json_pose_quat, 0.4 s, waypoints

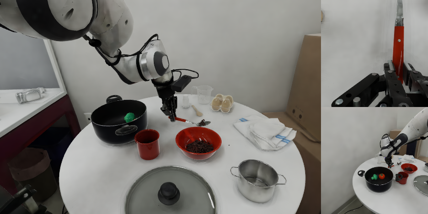R 759 -18 44, 3 -21 -98, -100 -7 -1, 16. Camera 141 -357 456, 75 49 -44, 51 -86 -8
{"arm": {"position": [0.759, -0.018, 0.044], "rotation": [0.068, 0.726, -0.680, 0.081], "gripper": 0.016}}

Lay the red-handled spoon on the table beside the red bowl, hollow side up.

{"arm": {"position": [0.767, -0.016, 0.021], "rotation": [0.079, 0.735, -0.668, 0.087], "gripper": 0.000}}
